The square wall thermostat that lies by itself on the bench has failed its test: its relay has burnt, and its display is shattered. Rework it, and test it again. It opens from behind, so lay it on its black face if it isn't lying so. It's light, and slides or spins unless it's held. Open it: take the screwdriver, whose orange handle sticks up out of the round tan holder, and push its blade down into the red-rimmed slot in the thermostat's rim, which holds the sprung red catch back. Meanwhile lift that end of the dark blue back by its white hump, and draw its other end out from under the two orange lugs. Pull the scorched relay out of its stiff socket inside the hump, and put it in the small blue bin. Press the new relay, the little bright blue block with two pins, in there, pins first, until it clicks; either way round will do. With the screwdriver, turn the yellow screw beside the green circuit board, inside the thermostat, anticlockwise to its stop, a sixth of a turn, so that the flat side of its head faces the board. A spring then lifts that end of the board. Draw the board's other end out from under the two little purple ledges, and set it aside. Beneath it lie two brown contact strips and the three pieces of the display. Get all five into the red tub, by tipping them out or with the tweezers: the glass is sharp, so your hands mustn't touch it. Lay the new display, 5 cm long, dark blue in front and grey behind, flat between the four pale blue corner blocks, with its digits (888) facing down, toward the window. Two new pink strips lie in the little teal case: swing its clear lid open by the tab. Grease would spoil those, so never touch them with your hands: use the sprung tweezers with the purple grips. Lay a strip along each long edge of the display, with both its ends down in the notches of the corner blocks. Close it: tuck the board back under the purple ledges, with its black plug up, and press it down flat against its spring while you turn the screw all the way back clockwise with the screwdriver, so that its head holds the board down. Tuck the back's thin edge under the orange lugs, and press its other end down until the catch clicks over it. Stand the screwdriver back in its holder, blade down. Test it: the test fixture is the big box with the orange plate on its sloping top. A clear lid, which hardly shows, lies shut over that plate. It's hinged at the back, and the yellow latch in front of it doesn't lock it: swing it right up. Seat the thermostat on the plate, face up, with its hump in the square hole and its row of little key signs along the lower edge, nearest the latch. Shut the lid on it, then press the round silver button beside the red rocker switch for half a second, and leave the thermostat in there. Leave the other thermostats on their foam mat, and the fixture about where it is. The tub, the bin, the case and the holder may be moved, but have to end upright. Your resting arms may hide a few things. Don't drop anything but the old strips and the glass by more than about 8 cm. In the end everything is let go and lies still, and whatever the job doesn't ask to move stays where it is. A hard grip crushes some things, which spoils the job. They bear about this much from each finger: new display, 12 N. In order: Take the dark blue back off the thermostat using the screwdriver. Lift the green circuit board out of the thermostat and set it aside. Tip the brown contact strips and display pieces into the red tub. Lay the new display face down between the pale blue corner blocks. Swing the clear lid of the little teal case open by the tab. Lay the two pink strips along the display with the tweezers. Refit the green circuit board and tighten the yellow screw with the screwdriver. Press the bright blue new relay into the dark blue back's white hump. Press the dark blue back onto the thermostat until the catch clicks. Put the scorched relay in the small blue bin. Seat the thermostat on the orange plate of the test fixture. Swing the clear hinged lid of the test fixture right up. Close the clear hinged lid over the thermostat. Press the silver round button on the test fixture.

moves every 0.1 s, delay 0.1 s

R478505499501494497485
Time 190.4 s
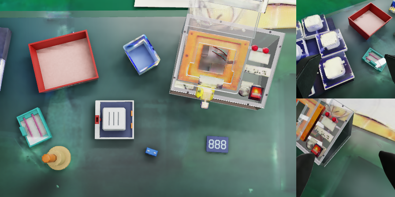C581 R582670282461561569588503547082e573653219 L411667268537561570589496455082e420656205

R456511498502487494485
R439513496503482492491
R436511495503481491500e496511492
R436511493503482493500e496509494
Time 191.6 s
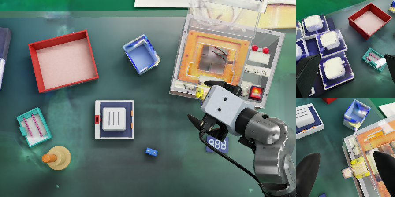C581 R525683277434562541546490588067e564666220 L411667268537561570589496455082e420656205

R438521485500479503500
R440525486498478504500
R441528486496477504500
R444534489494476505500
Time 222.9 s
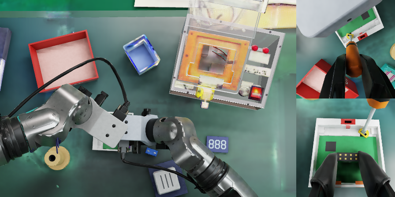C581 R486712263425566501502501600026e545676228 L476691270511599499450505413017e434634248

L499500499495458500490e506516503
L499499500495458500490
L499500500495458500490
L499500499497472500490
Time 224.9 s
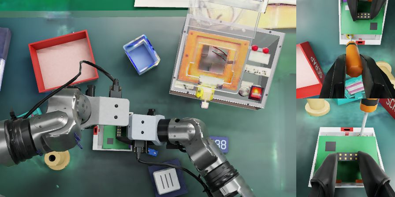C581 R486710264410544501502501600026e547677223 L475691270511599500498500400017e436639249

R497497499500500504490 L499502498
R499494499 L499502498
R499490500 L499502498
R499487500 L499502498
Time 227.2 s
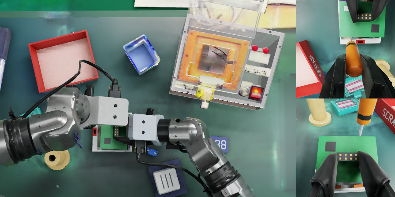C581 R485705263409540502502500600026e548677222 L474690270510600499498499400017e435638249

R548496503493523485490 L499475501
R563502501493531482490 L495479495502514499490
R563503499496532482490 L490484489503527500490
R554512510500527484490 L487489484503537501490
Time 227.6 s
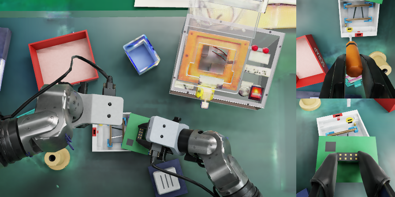C581 R501705261419556519527507596026e555675214 L472683269510600499491499400017e433632247

R546519523503521486490 L488490484503540501490
R529525522503512491490 L488490484503540501490
R517528511501506494490 L487489484504541501490
R507519503500502497490 L487489484504541501490
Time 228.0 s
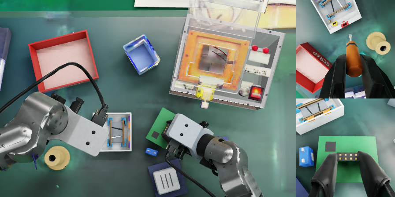C581 R513710265433565535548502588026e558674209 L466680263507600496451500413017e426628240

R503511500 L487488484504541501490
R503505500 L487489484503541501490
R503504500 L487489484503541501490
R502503500 L487489484503541501490
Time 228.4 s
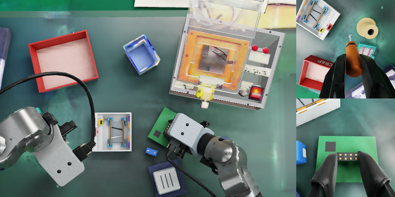C581 R514713265433565536548502588026e557674208 L460676257504600497417501445017e421625232

R502503500 L486490484502540501490
R502503499 L487499485502536501490
R502502499 L488508487502533501490
L493509492501520500490
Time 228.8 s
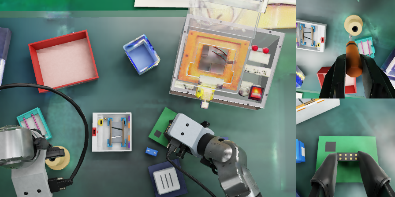C581 R515714265434566536549501587026e557674208 L454674251500600498401500486017e419623227

L497504496500510499490
hold
hold
hold
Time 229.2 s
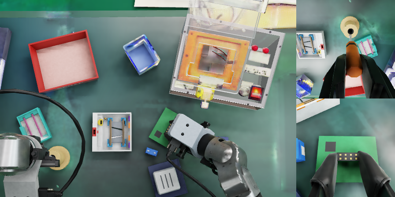C581 R515714265434566536549501587026e557674208 L453676250500600499400500500017e419623226

hold
L500503497501500499490
L498505495502500499490
L497504496
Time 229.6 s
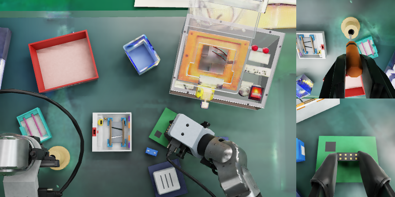C581 R515714265434566536549501587026e557674208 L452676249501600499400501499017e419623225

L500502498
L501504499
L501507499
L501509499
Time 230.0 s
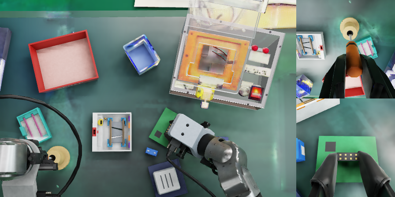C581 R515714265434566536549501587026e557674208 L452678249501600501400501499017e418623224

L501509500
L501506500
L501503500
hold
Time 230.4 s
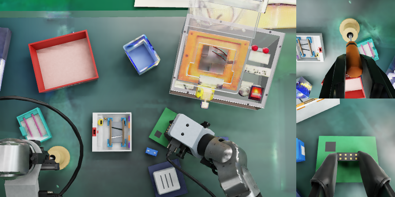C581 R515714265434566536549501587026e557674208 L452680249501600500400501499017e418624224

hold
hold
L501506499500487500490
L501511499500474500490
L500515499500464500490
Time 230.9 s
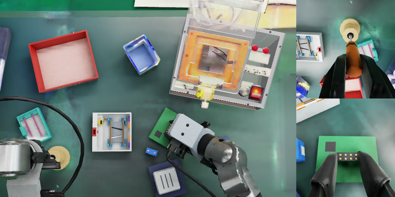C581 R515714265434566536549501587026e557674208 L452681248501600500400501491017e418624224

L500515501500462500490
L500515501500461500490
L501515500500460500490
L501516499500468500490
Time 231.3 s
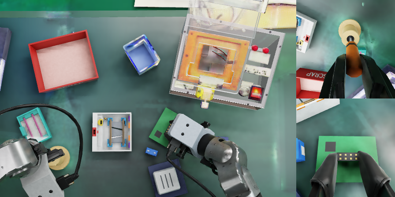C581 R515714265434566536549501587026e557674208 L452687249500600501414501449017e418625224

L501517499500477500490
L500511499500488500490
L500505500500495500490
hold
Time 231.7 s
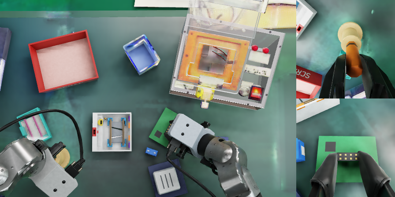C581 R515714265434566536549501587026e557674208 L452692249500600501429500429017e418628226

hold
hold
R500500500500500500518 L500500499500500500517
R500500500500500500518 L500499499500500500517
R500500500500500500515 L500499499500500500515
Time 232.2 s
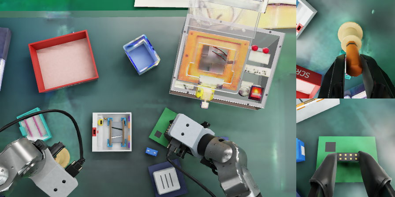C581 R515714265434566536549501587034e557674208 L452692249500600501430500429025e418628226

hold
hold
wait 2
R505487497500499499500 L500489501
R510473494500498498500 L500477501
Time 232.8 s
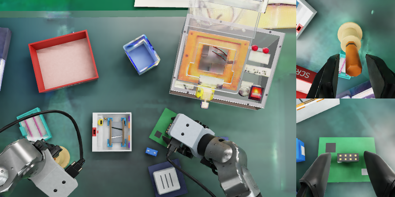C581 R515713265435566536549501587042e558673208 L452691249499600501430501429033e418627225

R525476481498490488500 L501468500
R536487469496483480500 L503467499
R547499468494479473500 L522474509493493490500
R549501475493478472500 L540481519486485481500
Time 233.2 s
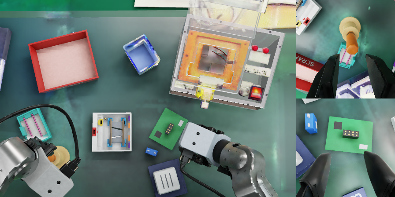C581 R525707258443578525536497593042e566666208 L453682250500600501430501428033e418624224

R549502495492478471500 L549495530483478475500
R548501510490478471500 L546504536483475474500
R532503512493487481500 L542516540486474473500
R519506502494495490500 L538523541488473472500
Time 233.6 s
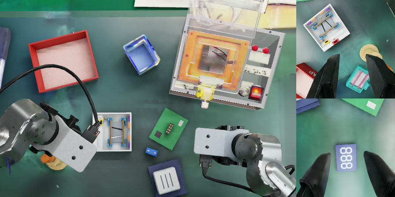C581 R541705257468595505508498600042e573655215 L469681258527595484447501415033e423630235

R506505497497500497500 L532531539491473472500
R504501501 L528536538494472471500
R503499503 L521542534496471472500e513550498
R502499504 L516545531499470473500e517554492
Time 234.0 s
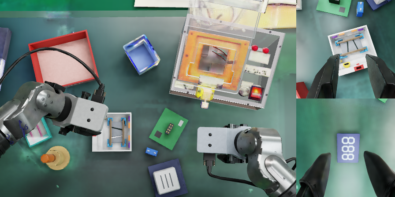C581 R544707256473596499505502600042e573654218 L481695268560578483476498403033e428643241

R502499504 L508526525502480482500
R502499503 L501505520504490492500
L498494512504497497500
L502494506502499498500
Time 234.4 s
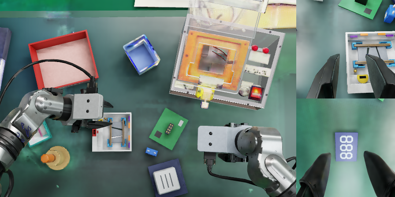C581 R544706256473596500506502600042e573653218 L483706273575566496497498400033e432655239

L502494505
L502495504
L502496504
L501497503
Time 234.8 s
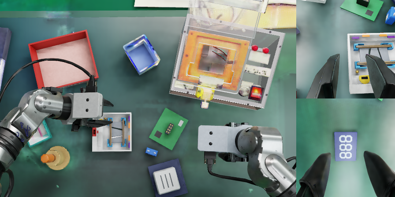C581 R544706257473596500506502600042e573653218 L484705274576565497498499400033e432655239

L501498502
hold
hold
hold
R501505499 L500500500500500500480
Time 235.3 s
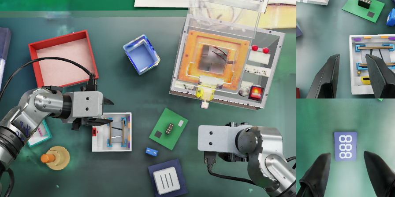C581 R544706257473596500506502600042e573654218 L484704275576565498498499400033e432655239

R502510499 L500500500500500500480
R501517498 L499504500500499500489
R500521497 L497507500
R500519497 L499513499
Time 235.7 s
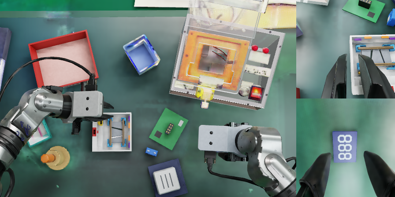C581 R545710257473596501507501600042e573655217 L484704275576565498498500400014e432655239

R501514497 L500517498
R500508497 L501516498
R499505497 L499514497
R499503497 L498511496
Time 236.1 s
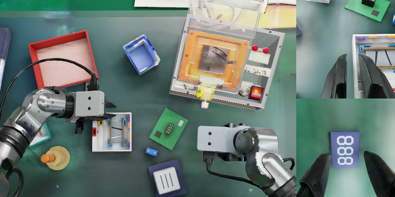C581 R545713257474596501507501600042e572657217 L485707276577563500499500400014e434658239

R499502497 L497508496
R499502498 L497506496
R499501498 L498505495
R499501498 L498505495
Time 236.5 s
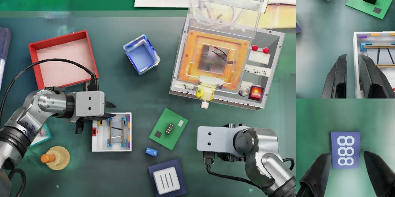C581 R545714257474596500507501600042e572657217 L485709276577564500500500400014e435658239

L498505495
L498504497
L499503498
L499502499
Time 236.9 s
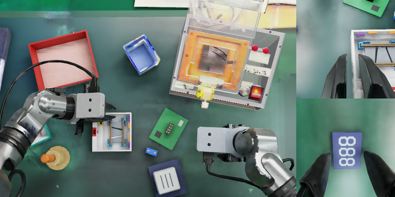C581 R545714256473596500506502600042e572657217 L485709275577564499499500400014e435659239

hold
hold
R500500499500500501495 L500500500499500500495
R500500500500500501495 L500500500499500500495
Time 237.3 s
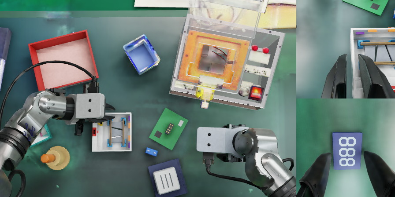C581 R545714256473596500506502600041e572657217 L484710275576565499499499400013e435659239

R500500501500500500494 L500499500500499500495
R501500501500501500495 L501499500500500500495
L501499500500500500495
hold
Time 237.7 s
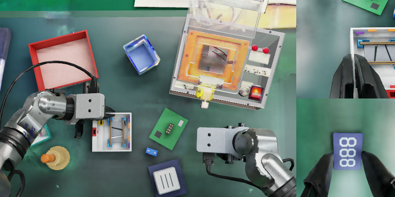C581 R545714256473596500506501600036e572657217 L484710275576565499499499400003e435658239

hold
hold
hold
L500500500500500500507
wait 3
L500490500500500500490
L500480500
